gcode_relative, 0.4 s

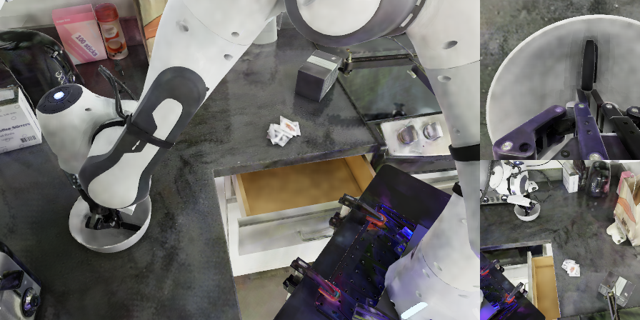R 584 250 32, 0 0 -100, -42 91 0, 10. Camera 115 420 715, 40 -52 -75, -80 -61 0

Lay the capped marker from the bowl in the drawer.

G91 G1 X-15.2 Y-21.9 Z76.8 A2.1 B-3.1 C-0.6 S0.0
